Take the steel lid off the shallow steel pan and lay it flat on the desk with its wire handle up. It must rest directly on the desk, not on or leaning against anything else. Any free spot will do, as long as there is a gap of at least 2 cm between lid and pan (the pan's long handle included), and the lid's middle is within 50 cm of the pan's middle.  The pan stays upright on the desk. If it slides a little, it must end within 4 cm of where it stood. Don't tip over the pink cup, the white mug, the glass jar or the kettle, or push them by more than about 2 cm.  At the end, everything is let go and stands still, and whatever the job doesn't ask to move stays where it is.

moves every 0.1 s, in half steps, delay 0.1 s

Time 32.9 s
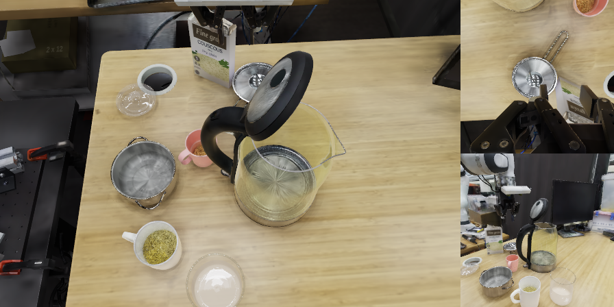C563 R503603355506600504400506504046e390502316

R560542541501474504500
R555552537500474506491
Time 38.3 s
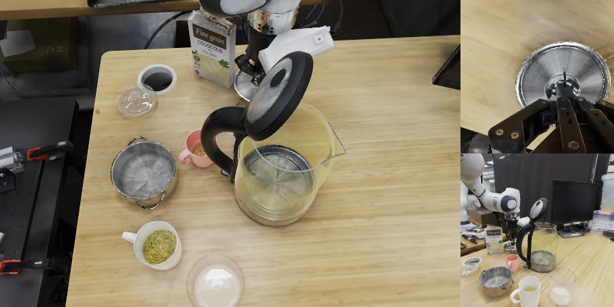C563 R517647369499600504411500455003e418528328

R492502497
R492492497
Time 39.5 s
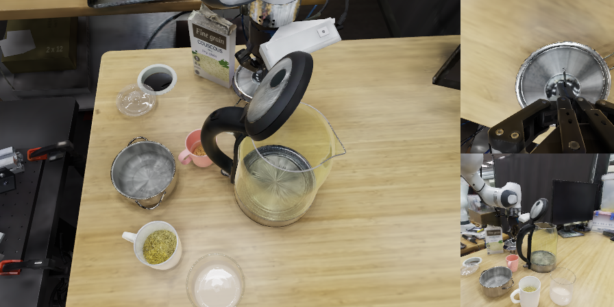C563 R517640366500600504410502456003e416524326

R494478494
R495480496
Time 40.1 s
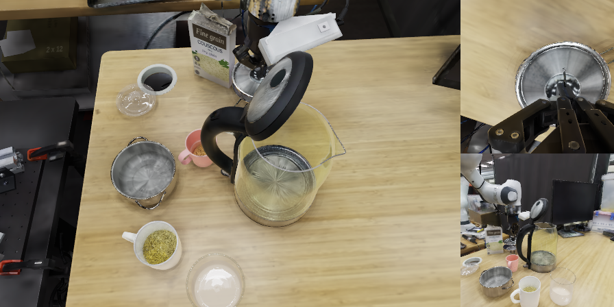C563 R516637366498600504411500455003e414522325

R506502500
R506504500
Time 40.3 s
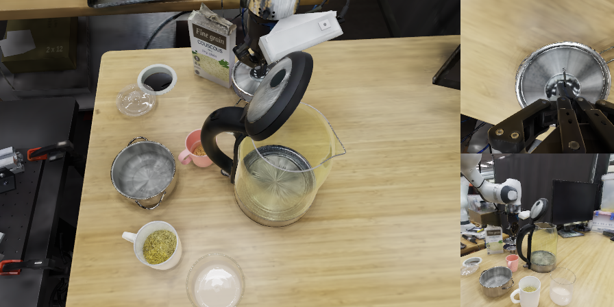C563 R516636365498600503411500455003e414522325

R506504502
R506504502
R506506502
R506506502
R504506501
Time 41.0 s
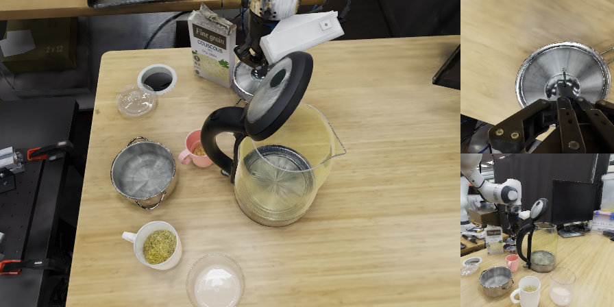C563 R516636365498600503411500455003e415522325

hold
hold
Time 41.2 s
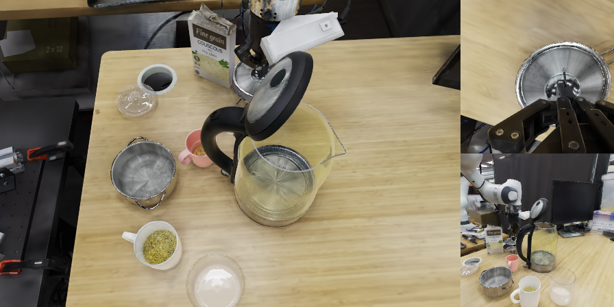C563 R517637366498600503411500455003e415523325

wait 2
R497498484489500494497
R494496468480500489497
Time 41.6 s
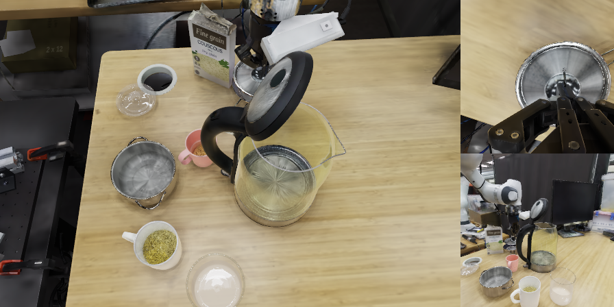C563 R517637365498600503411500455003e415523325

R477494448477502488497
R457490435480502489497
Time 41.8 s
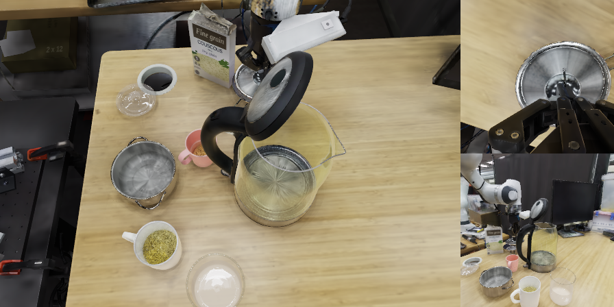C563 R518637362500600497411499455003e414523326

R453488446489502490497
R432482450494502492497
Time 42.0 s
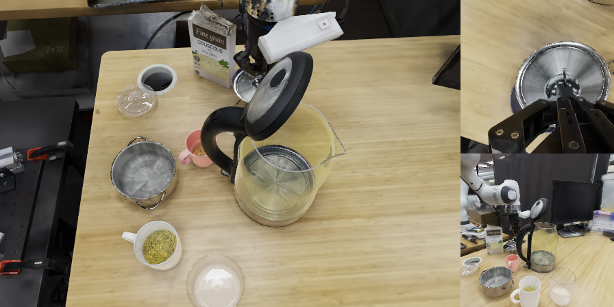C563 R516637358502600491411497455003e413521326

R414478454496500492497
R419480464498500493497
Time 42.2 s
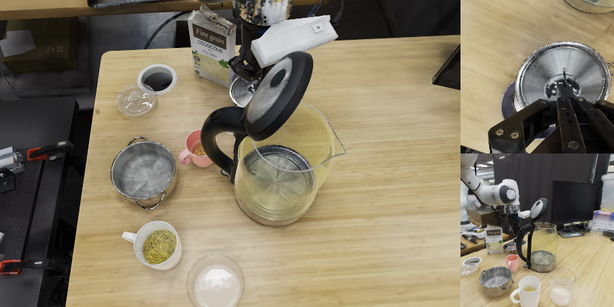C563 R514637355502599489411497455003e411519325

R405482474
R396484482506500496497
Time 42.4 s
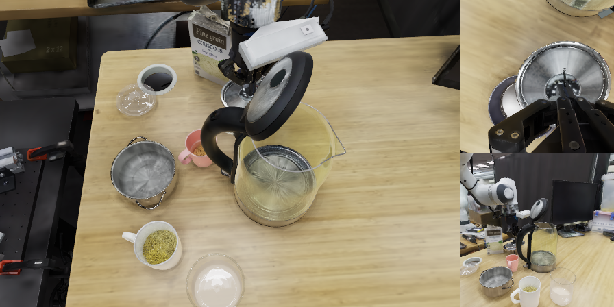C563 R509636352503599488411497455003e407515324

R408488486506502496497
R401492492509502497497
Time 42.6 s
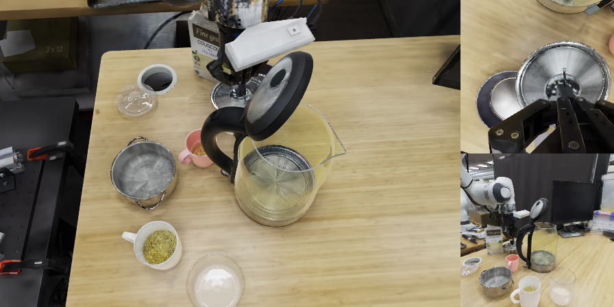C563 R504635351503599488411497455003e404512323

R393496498511502498497
R406498502511500498497
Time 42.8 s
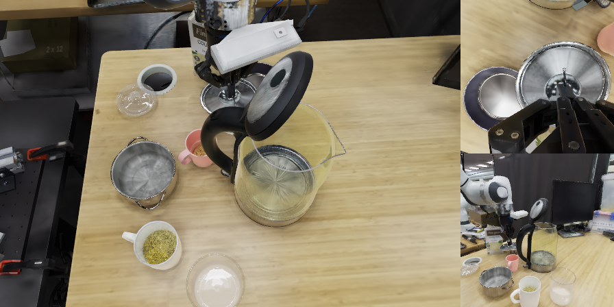C563 R498635350502599489411497455003e401509321

R401508511515502501497
R397516516518502502497
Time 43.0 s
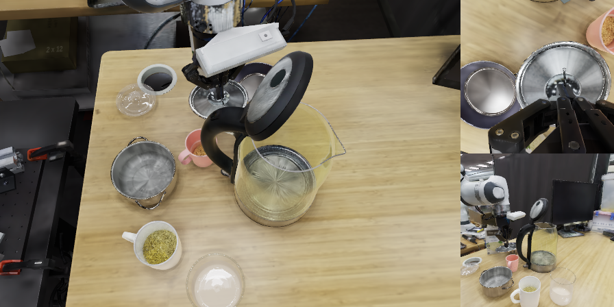C563 R493636350502599490411497454003e398507320

R412516517518502502497
R423530514518502502497
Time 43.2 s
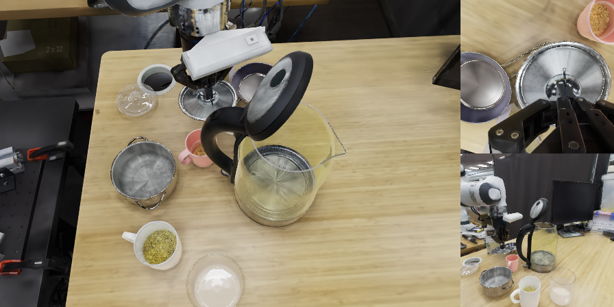C563 R487637351500600492411496455003e395506319

R437536511521500501497
R446540509521498501497
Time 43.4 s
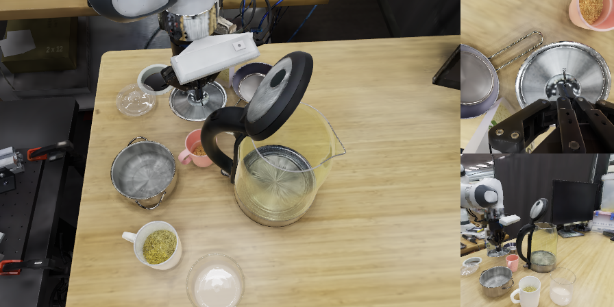C563 R482640352498600495410496456003e394505319

R461530504515498499497
R472528501511498498497
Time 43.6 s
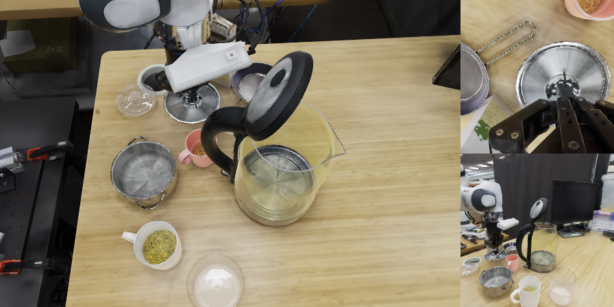C563 R479643353497600499410497456003e394505319

R480528502509498497497
R484530505508498496497
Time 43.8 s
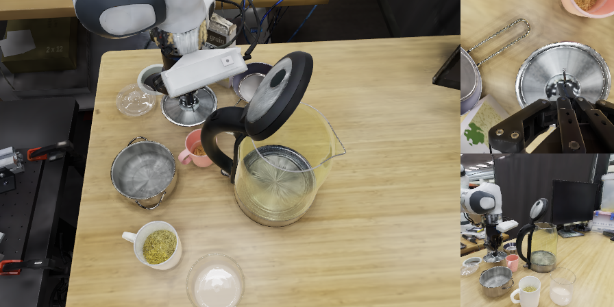C563 R478645353497600500410497456003e395505318

R486530504508498496497
R488528504507498498497
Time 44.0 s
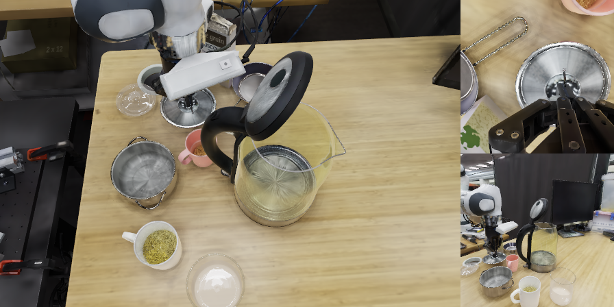C563 R477646353497600500410497456003e395505319

R491526503507498498497
R492526504508498496497
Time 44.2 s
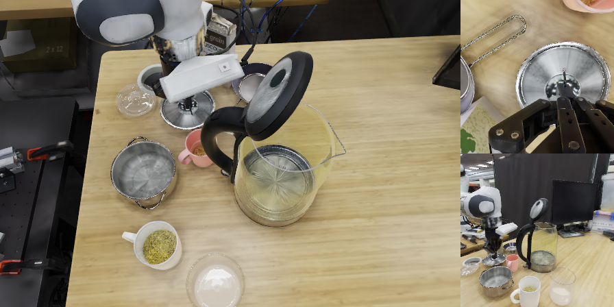C563 R477648353497600500410497456003e396506319

R495526503508498496497
R495520503508498496497
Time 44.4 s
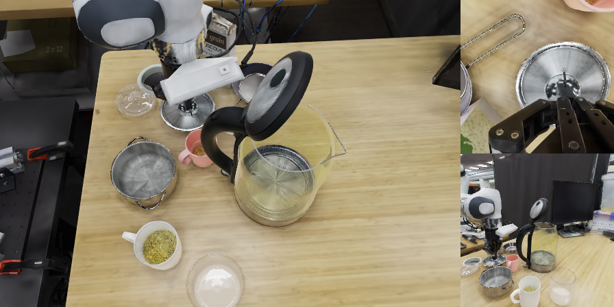C563 R477650353497600500410497456003e397506320

R493514502506498496497
R493508502506498496497
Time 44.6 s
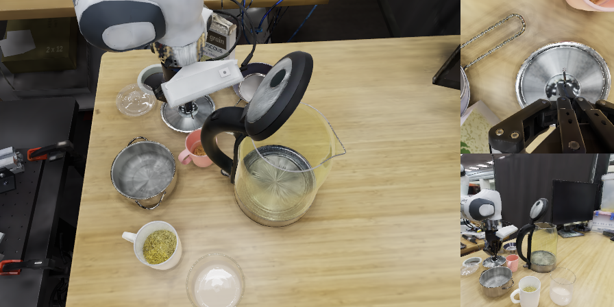C563 R477651353497600500410497456003e398507320

R492504504506498496497
R492504504506498496497
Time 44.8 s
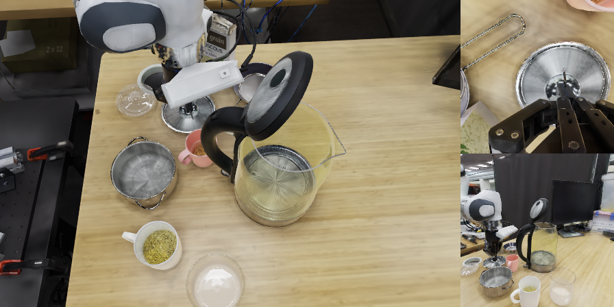C563 R477651353497600500410497456003e398507320

R492504504506498496497
R491504501
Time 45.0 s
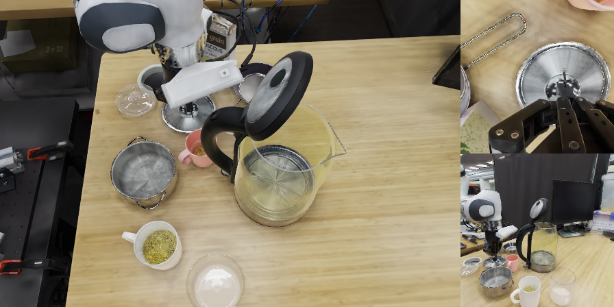C563 R477651353498600501410498456003e398507320

R492502499
R494498498
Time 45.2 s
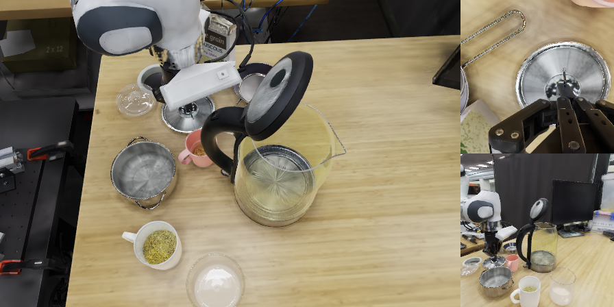C563 R476652354498600502411500455003e398507320

R494496498
R494496498
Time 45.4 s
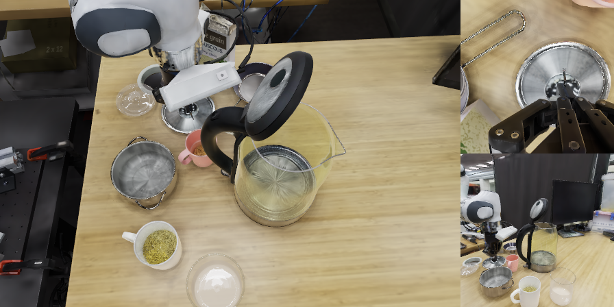C563 R476652354499600503411500455003e398507320

R494496498
R498496499
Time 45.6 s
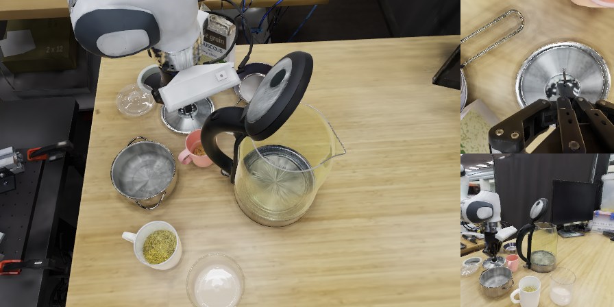C563 R476652353499600503411500455003e398507320

R500496500
R502496501
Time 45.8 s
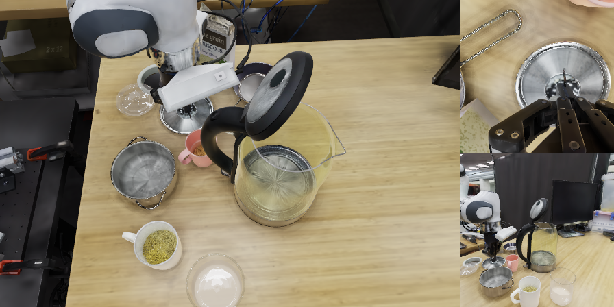C563 R476652353499600503411500455003e397507320

R502496501
hold
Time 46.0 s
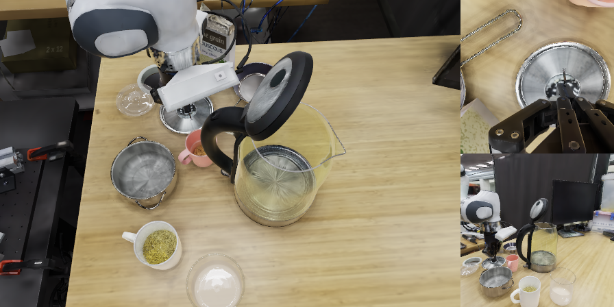C563 R476652353499600503411500455003e397507320

hold
hold
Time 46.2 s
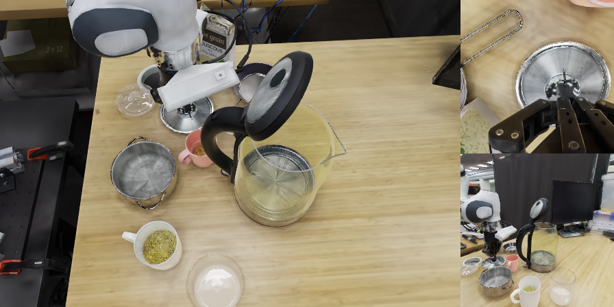C563 R476652353499600503411500455003e397507319

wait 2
R500498500499500502514
R500498500499500502508
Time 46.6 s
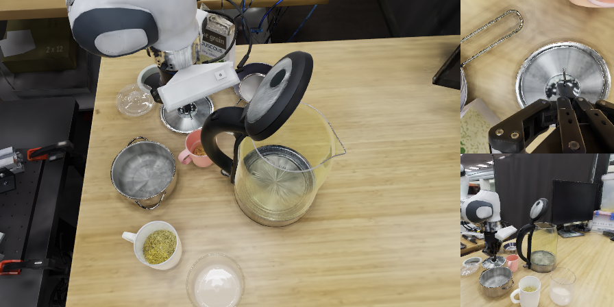C563 R476652353499600503411500455004e397507319

R500496500499500502510
R500494500
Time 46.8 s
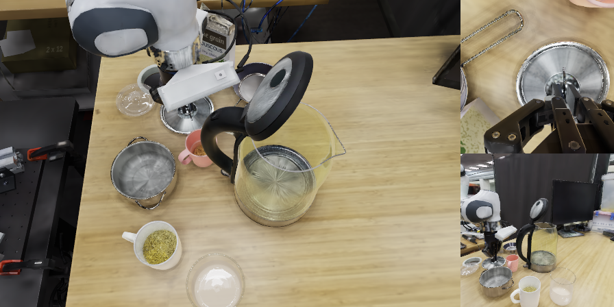C563 R476652353499600503411501455013e397507319

R498482499499500502512
R498470499499500502510
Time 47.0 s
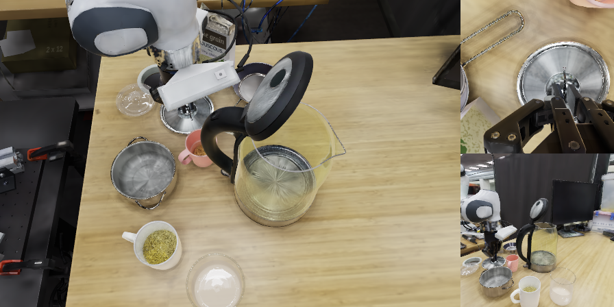C563 R476651353499600503411501455016e397506319

R496438499499500502525
R496412499499500504518
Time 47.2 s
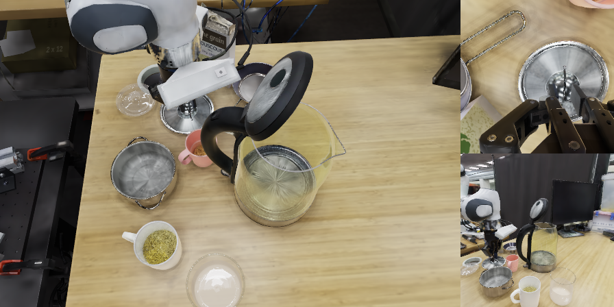C563 R476649354499600503411501455026e396506319

R497396497499500504527
R497390495499500502518
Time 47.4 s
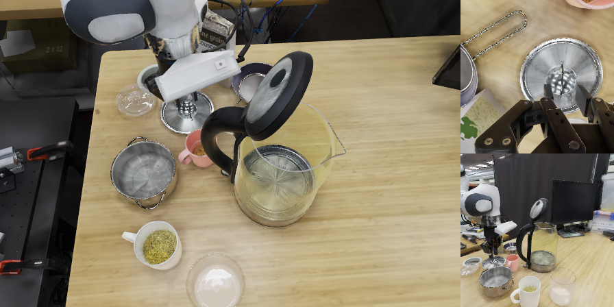C563 R476643354499600504411501455040e392503317

R500422494497500501509
R500458494
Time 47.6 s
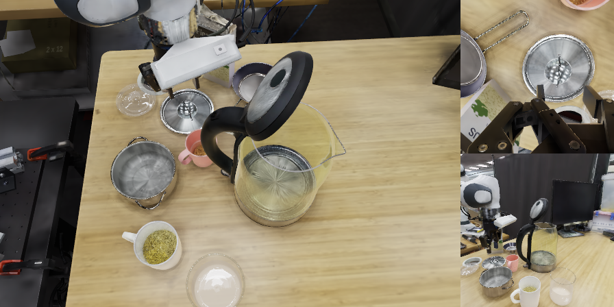C563 R476635354499600505411501455054e388501315

R500488494
R500504494495500503500
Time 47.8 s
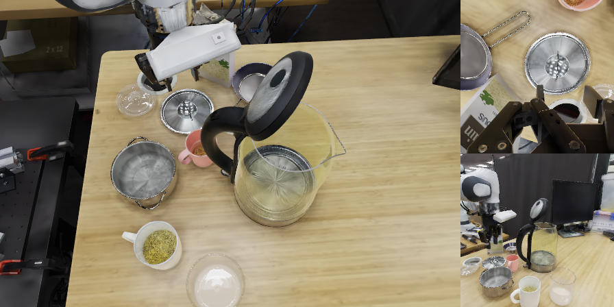C563 R476631354499600506411502455054e385500313

R501508492495502503500
R501508492495502503500
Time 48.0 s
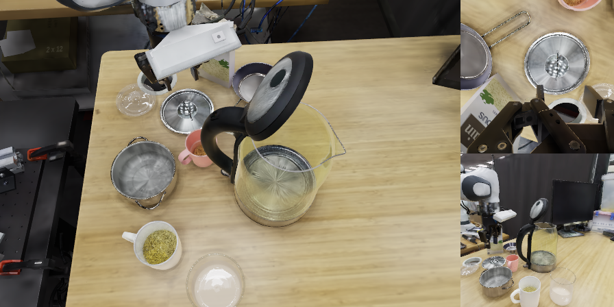C563 R476631354499600505411502455054e385500313

R503508492
R504508495
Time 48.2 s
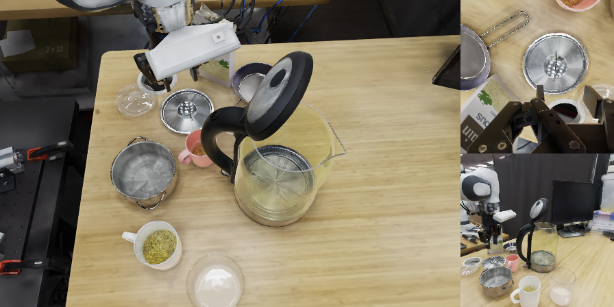C563 R475631354499600505411501454054e385500313

R504506499
R506504502
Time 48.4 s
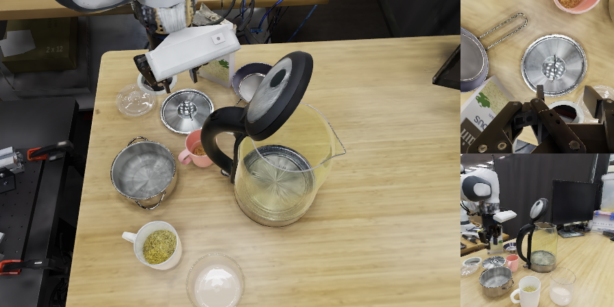C563 R475631353498600504411500455054e385500313

R506500502
R507498504
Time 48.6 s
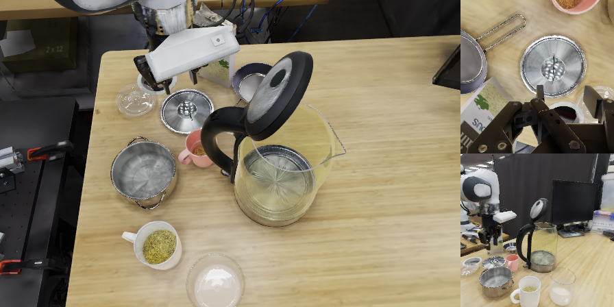C563 R475632353498600503411500455054e385500313

R505498504
R503498503
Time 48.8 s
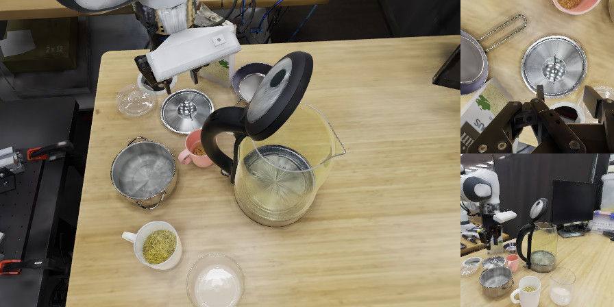C563 R476632353498600503410500456054e386500314

hold
hold
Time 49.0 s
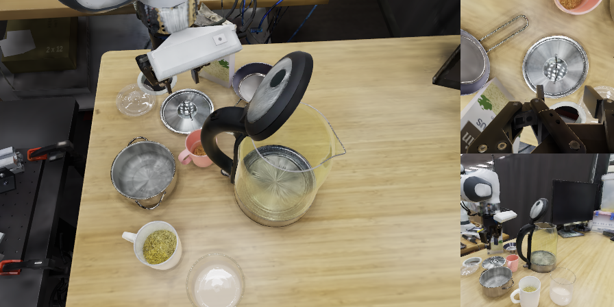C563 R476632353498600503410500456054e386500314

hold
hold
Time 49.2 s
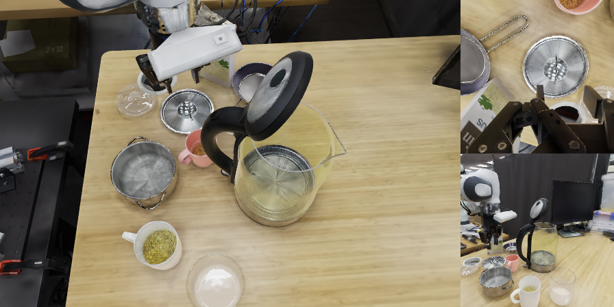C563 R476632353498600503410500456054e386500314

hold
hold
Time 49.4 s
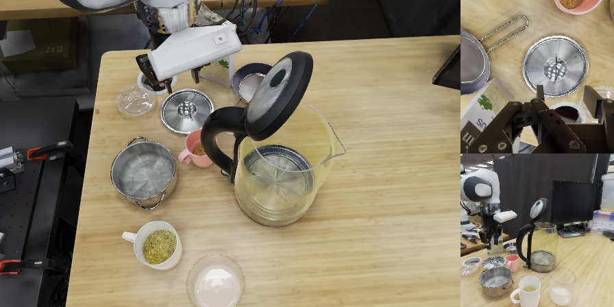C563 R476632353498600503410500456054e386500314

hold
hold
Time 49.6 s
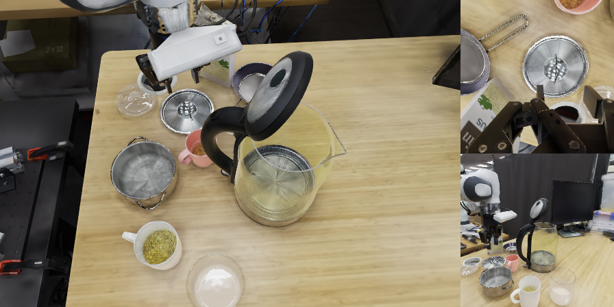C563 R476632353498600503410500456054e386500314

hold
hold
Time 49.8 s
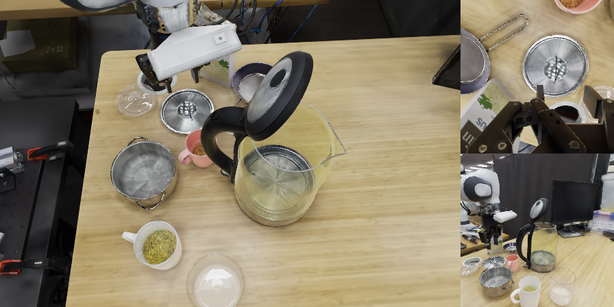C563 R476632354498600503410500456054e386500314

hold
hold
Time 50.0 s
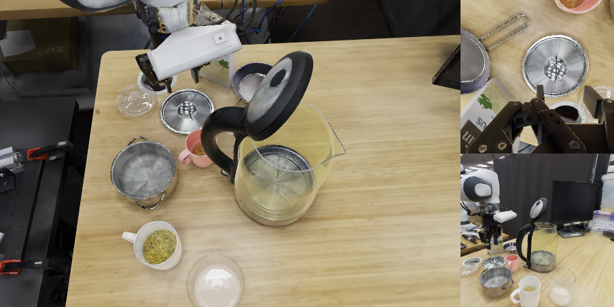C563 R476632354498600503410500456054e386500314

hold
hold
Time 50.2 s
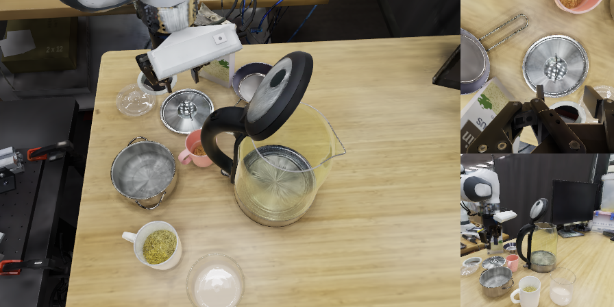C563 R476632354498600503410500456054e386500314

done
